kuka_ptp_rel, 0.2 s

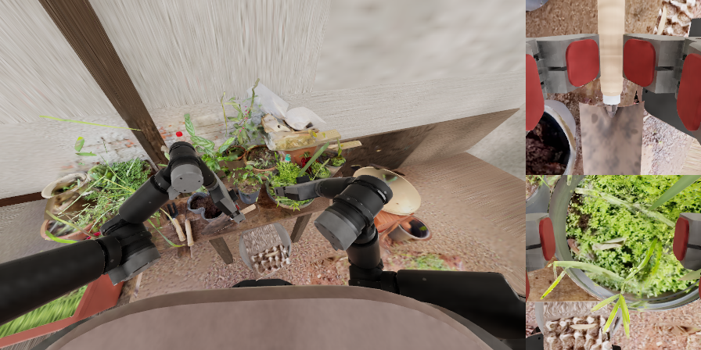R joints -76 125 -157 113 -39 -121 -151, 489 -136 176, 62 14 -77, 20 -98 -1, 106. L joints -131 -107 142 -86 -27 108 -4, 425 100 67, 11 -22 -97, -89 -45 0, 11. Torso joints 34. Base. Camera 79 0 702, 68 -2 -73, -3 -100 0

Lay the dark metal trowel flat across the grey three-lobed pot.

L: PTP_REL {A1 -3.56, A2 0.87, A3 -2.98, A4 -1.01, A5 -3.12, A6 2.42, A7 2.01}
L: GRIP(10.3)
